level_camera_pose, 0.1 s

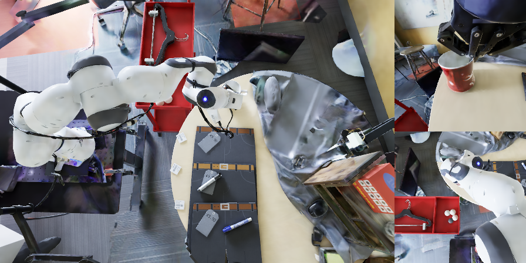R 187 1111 453, 46 81 36, 49 11 -87, 6. Camera 1197, 0 97 24, 100 0 0
R547778363546581536549511413006

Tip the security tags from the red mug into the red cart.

R546778363545582535549510413002
